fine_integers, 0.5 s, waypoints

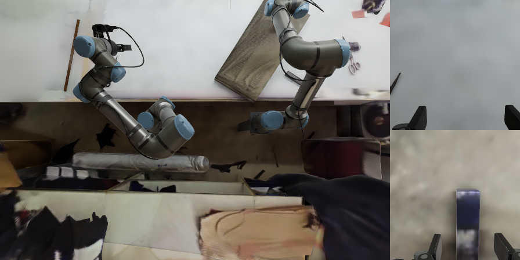R 708 -504 85, 0 0 -100, 18 -98 0, 61. L 379 457 424, 47 -1 -88, -1 -100 0, 87. Camera -101 -12 1283, 4 8 -100, 0 -100 -8
70763,-50416,8533,31263,2848,51,6133,37869,45702,42402,30413,-152,7630,8735

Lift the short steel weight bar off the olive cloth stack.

70826,-50414,8010,31265,2828,66,6224,37870,45702,42404,30413,-152,7631,8738
